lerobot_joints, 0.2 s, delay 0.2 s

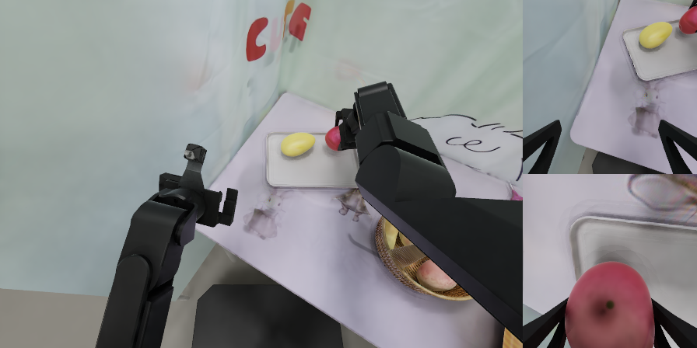R joints -48 -2 -21 -32 -48 -62 34, 685 -224 62, 23 16 -96, -97 -4 -24, 72. L joints -14 -4 -10 125 2 -4 -65, 433 133 210, 69 -18 -71, -25 -97 0, 99. Torso joints 13. Base. Camera 218 24 648, 50 0 -87, 0 -100 0
{"right_j1.pos": -47.8, "right_j2.pos": -2.1, "right_j3.pos": -21.1, "right_j4.pos": -32.1, "right_j5.pos": -48.1, "right_j6.pos": -61.6, "right_j7.pos": 33.7, "right_grip.pos": 72, "left_j1.pos": -14.0, "left_j2.pos": -3.5, "left_j3.pos": -9.8, "left_j4.pos": 124.6, "left_j5.pos": 2.2, "left_j6.pos": -3.7, "left_j7.pos": -65.2, "left_grip.pos": 99, "t1.pos": 12.7, "forward.pos": 0.0, "left.pos": 0.0, "turn_left.pos": 0.0}

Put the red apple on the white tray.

{"right_j1.pos": -49.7, "right_j2.pos": -0.5, "right_j3.pos": -23.7, "right_j4.pos": -26.2, "right_j5.pos": -50.3, "right_j6.pos": -57.9, "right_j7.pos": 32.3, "right_grip.pos": 52, "left_j1.pos": -14.0, "left_j2.pos": -3.5, "left_j3.pos": -9.8, "left_j4.pos": 124.6, "left_j5.pos": 2.2, "left_j6.pos": -3.7, "left_j7.pos": -65.2, "left_grip.pos": 99, "t1.pos": 12.7, "forward.pos": 0.0, "left.pos": 0.0, "turn_left.pos": 0.0}
